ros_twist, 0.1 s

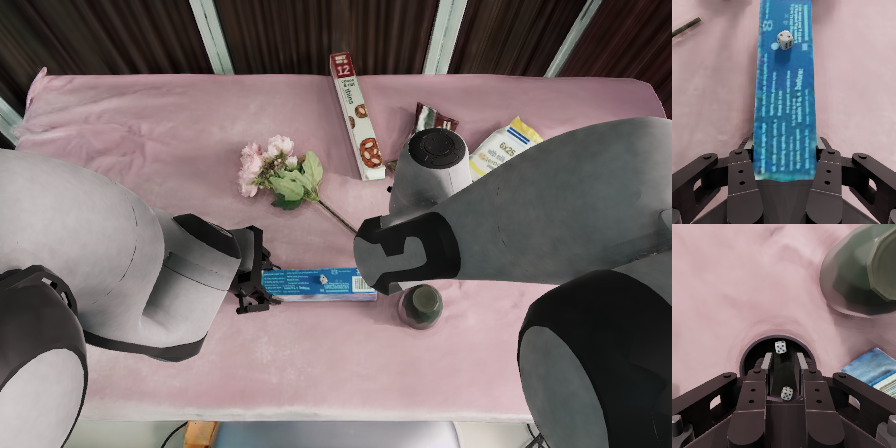R 447 -154 50, 0 0 -100, -81 58 0, 20. L 386 89 25, 0 -50 -86, -100 -1 0, 43. Camera 128 -33 872, 41 1 -91, -3 -100 -2

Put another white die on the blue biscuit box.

right_twist: {linear: {x: -0.003, y: 0.004, z: -0.001}, angular: {x: 0.00, y: 0.00, z: 0.00}}
right_gripper: {position: 0.020}
left_twist: {linear: {x: 0.000, y: 0.000, z: 0.000}, angular: {x: 0.00, y: 0.00, z: 0.00}}
left_gripper: {position: 0.043}
